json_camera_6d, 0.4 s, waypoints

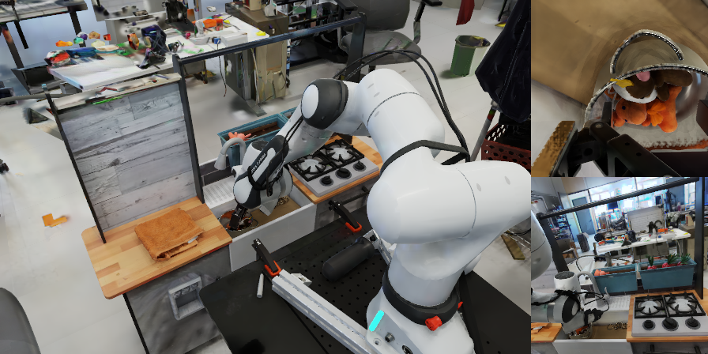R -96 160 1392, -26 74 62, -33 54 -77, 77. Camera 1072, 0 -77 -64
{"arm": {"position": [-0.096, 0.160, 1.392], "rotation": [0.908, 0.406, -0.103, -0.329, 0.540, -0.774], "gripper": 0.077}}

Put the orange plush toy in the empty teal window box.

{"arm": {"position": [-0.102, 0.168, 1.405], "rotation": [0.905, 0.413, -0.103, -0.335, 0.543, -0.770], "gripper": 0.037}}
